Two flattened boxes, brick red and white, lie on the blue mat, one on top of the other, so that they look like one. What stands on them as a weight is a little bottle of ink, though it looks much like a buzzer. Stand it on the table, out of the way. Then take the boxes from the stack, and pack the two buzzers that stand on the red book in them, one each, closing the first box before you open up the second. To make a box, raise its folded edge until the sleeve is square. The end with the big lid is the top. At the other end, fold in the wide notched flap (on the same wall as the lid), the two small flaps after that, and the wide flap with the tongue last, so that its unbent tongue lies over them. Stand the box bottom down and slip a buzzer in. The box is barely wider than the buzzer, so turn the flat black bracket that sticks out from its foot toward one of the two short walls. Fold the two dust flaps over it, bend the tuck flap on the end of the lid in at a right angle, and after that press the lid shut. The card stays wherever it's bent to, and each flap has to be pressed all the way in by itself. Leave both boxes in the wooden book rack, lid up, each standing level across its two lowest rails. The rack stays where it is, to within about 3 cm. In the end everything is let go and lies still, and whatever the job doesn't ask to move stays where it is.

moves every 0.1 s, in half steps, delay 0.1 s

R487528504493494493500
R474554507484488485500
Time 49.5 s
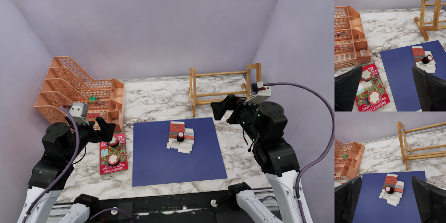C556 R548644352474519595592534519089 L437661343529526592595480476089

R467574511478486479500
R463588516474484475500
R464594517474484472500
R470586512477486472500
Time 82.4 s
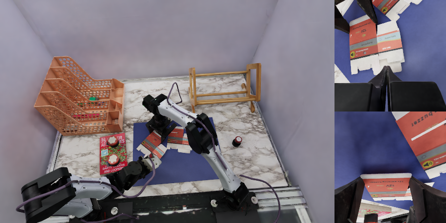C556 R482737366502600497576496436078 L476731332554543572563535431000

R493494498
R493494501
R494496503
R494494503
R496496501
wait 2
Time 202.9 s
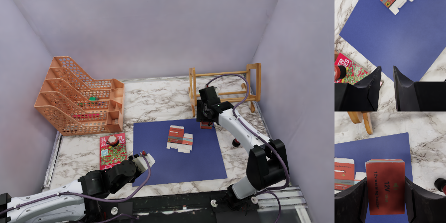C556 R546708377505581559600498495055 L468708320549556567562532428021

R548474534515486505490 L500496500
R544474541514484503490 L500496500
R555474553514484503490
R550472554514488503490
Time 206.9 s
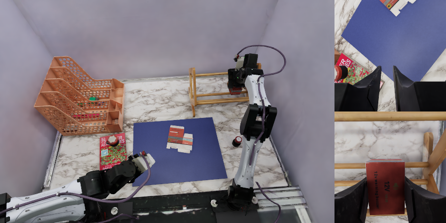C556 R590710431497575566600497508055 L468707320549555568562533429021

R492492512507500502490
R492482512508500500490
R493482510506498500490
R494486505
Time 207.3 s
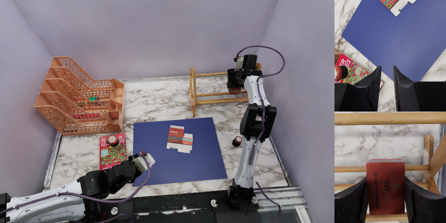C556 R589711433497574567600498508055 L468707320549555568562533429021

R497488500
R500490500
R501488499
R501490499
R501490499
R500490500
R501490499
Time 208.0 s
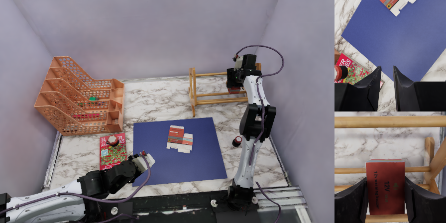C556 R589711433496573568600498508055 L468707320549555568562533429021

R501494499
hold
R502502496
hold
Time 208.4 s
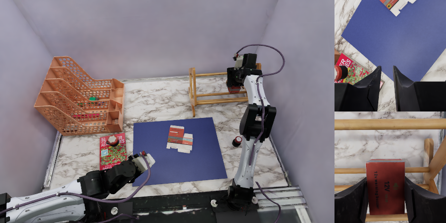C556 R588709433496573568600498508055 L468707320549555568562533429021

hold
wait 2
R502522496497500500490
R505544493494498500490
R502558490491498502490
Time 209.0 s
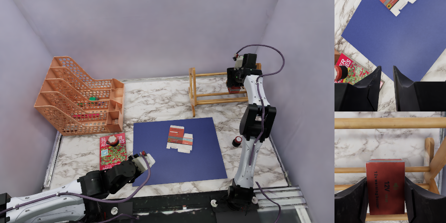C556 R588710433496573568600498508055 L468707320549555568562533429021

R499570487489500502490
R499558493493500501490
R500544497
R500536500
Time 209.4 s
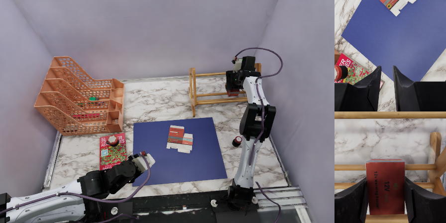C556 R588714432495576565600499509055 L468707320549555568562533429021

R501530501
R503526500
R501528499
R500526497
